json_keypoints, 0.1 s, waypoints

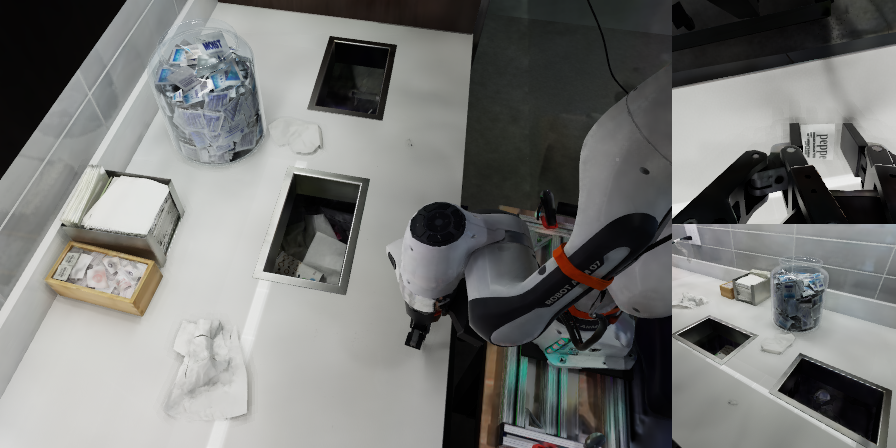R 255 114 13, -8 1 -100, 14 99 0, 35. Camera 320 493 905, 13 -53 -84, -97 -24 0
{"arm": {"points": [264.7, 112.6, 132.2, 251.3, 86.4, 12.6, 258.8, 140.8, 12.5]}}

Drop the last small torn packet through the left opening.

{"arm": {"points": [267.7, 112.3, 132.1, 253.9, 96.8, 12.7, 258.2, 130.1, 12.6]}}
